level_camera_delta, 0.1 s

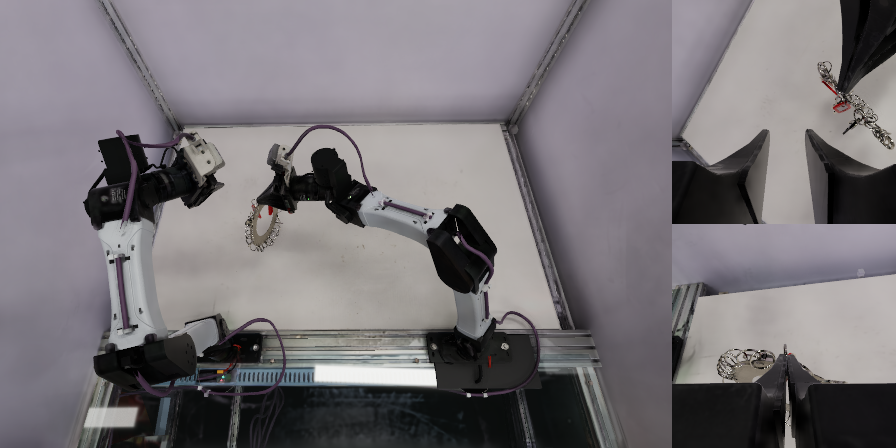R -186 715 472, -99 11 7, 7 5 100, 2. L -263 621 464, 61 46 65, 51 39 -76, 30. Camera 951, -1 87 49, 100 1 0

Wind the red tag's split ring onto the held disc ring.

R468518507504506500498 L469510503486480495499
